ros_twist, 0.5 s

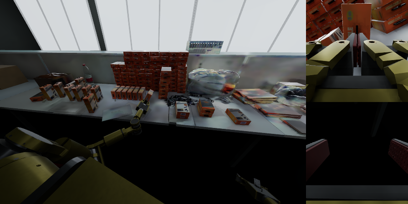R 560 -431 -223, 74 -2 -67, -2 -100 0, 83. L 765 430 81, 97 25 -8, 19 -88 -43, 1. Base. Head 25 33. Camera 50 25 587, 76 36 -55, 42 -91 -1

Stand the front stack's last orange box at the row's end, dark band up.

right_twist: {linear: {x: 0.000, y: 0.000, z: 0.000}, angular: {x: 0.00, y: 0.00, z: 0.00}}
right_gripper: {position: 0.083}
left_twist: {linear: {x: 0.030, y: 0.038, z: -0.003}, angular: {x: -0.31, y: -0.10, z: 0.05}}
left_gripper: {position: 0.000}
cmd_vel: {linear: {x: 0.000, y: 0.000}, angular: {z: 0.000}}
head: {pan: 0.00, tilt: 0.00}
